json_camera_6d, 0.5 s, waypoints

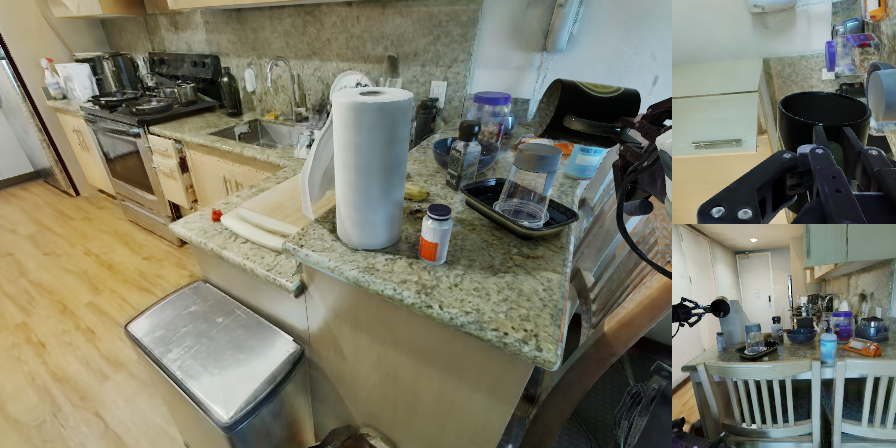R 380 -123 423, 21 -55 81, -9 82 57, 16. Camera 383, -2 -85 -53
{"arm": {"position": [0.380, -0.123, 0.423], "rotation": [0.973, 0.192, -0.126, -0.087, 0.815, 0.572], "gripper": 0.016}}

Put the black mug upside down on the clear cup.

{"arm": {"position": [0.381, -0.159, 0.503], "rotation": [0.551, 0.742, 0.382, -0.806, 0.354, 0.474], "gripper": 0.000}}
